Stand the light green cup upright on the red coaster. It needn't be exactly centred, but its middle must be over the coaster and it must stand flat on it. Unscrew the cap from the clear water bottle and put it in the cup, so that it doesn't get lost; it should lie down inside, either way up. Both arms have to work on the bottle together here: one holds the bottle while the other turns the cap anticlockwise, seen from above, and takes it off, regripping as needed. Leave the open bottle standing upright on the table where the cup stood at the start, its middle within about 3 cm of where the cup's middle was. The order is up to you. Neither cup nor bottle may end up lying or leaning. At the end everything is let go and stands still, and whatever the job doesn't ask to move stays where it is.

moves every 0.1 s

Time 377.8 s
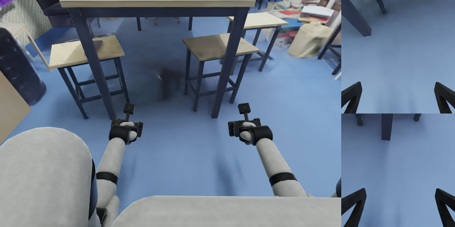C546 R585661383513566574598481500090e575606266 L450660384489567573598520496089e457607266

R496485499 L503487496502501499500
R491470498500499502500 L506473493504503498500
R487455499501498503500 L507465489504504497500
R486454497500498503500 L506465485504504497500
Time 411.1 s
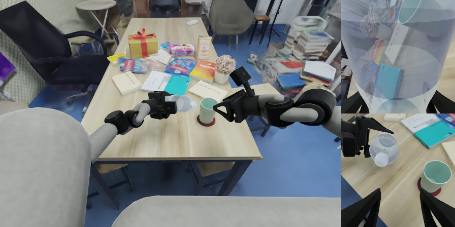C546 R539599352442553562575504566050e620565258 L503622383571534562508583445060e436590274

R486495497504497501500
R489496498504497500500
R490493499504498501500e501493504
R489494498503498501500e500494504
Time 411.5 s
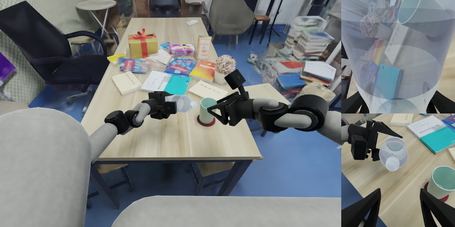C546 R535599351439550562572503569050e620564259 L503622383571534561507583445060e436590274

R493494499503498500500
R493493500504498500500
R492495499503498501500
R491497497
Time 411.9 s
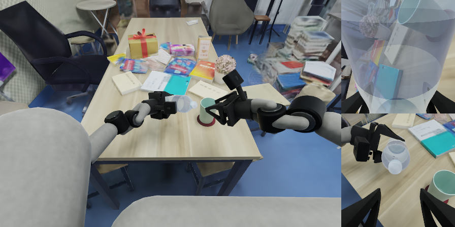C546 R533598351438548562571500570050e620564259 L504622382571534561507583445060e436590274

R493496498e500494504
R495496499e501493503
R500493502
R503495504
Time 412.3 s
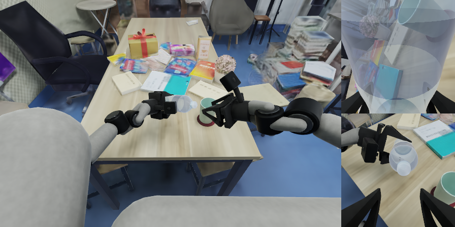C546 R531599349436548560570503572050e620563260 L504622382571534561507583445060e436590274

R502495503
R502495503
R501496503
R501497502
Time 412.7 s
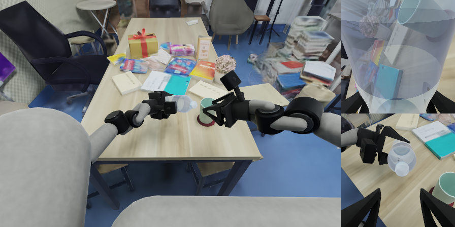C546 R531598349437548561570502571050e619563260 L504622382571534561507583445060e436590274

R500498501
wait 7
R492505508
R486511514
R486509509
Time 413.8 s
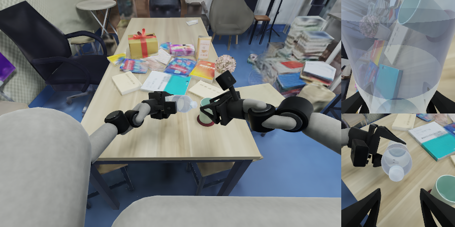C546 R530600354439547563571499570050e617568262 L504622383571534561507583445060e436590274

R486505507
R487506508e491504511
R487509506e492503511
R490504506
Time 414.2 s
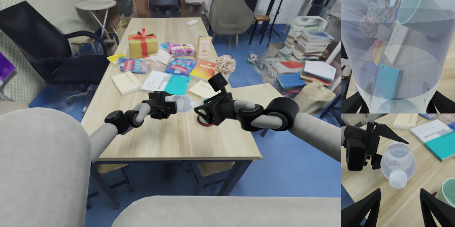C546 R525604357438548563571500570050e613572266 L504622383571534561507583445060e436590274

R491501506
R491504502
R492505501
R493505501
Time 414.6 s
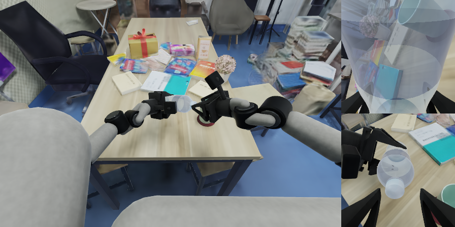C546 R523605360438547564572500570050e611574268 L504622383571534561507583445060e436590274

R492505501
R493505500
R494503498
R496501497e501495502
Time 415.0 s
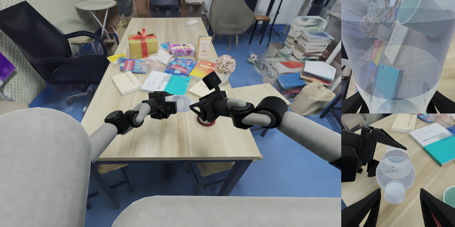C546 R522606361438547563571500570050e609576269 L504622383571534561507583445060e436590274

R497501496499498500492e502494501
R498501497500499500492
R499502497499499500485
R499501497499499501485
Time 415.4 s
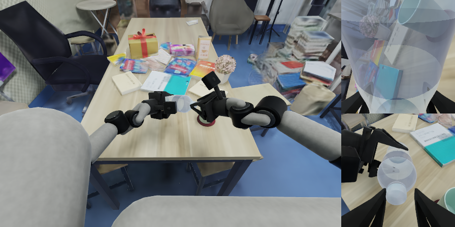C546 R521606361437547563571500571032e609575270 L504622383571534561507583445060e436590274

R499501497499499500485
R502500500500500500485
R502500500500500500485
R502500500500501500486
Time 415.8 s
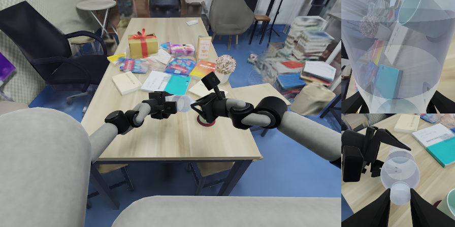C546 R521606361437546562570500571025e609575270 L504622383571534561508583445060e436590274

R501500500500501499492
R501500500500500500492
R500500500500500500492
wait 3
R500499500515489486490
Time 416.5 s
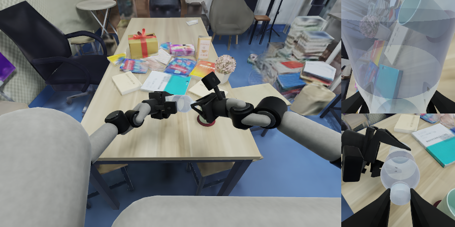C546 R521606361437546562568495573025e610574270 L504622383571534561508583445060e436590274

R500500500529478471490
R501499500534474465490
R502498501535474465490
R503498501535474465490
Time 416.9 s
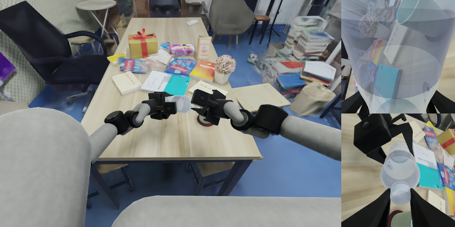C546 R521607360436545562523434572025e612565271 L503622382571535561507583444060e436590274

R503497501535475465490
R503497501535475465490
R502497501535474465490
R503497502535475465490
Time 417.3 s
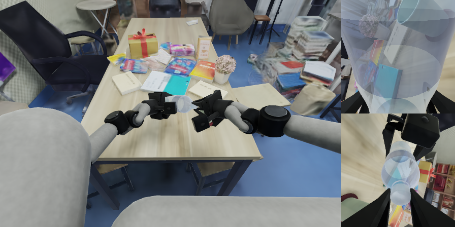C546 R522606360436545562462411526025e613557273 L503622382571535561507583444060e436590274

R502497502535475465490
R502497502535475466490
R501496502535475466490
R504494499520486480490
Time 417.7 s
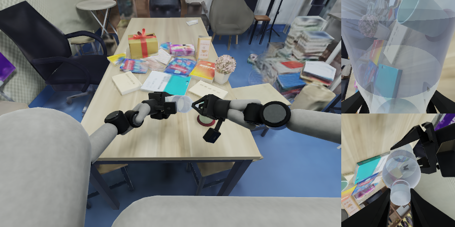C546 R523606360437546562426440469025e613552275 L503622383571535561507583444060e436590274

R506492497505496494490
R506492495
R503494497
R499492495
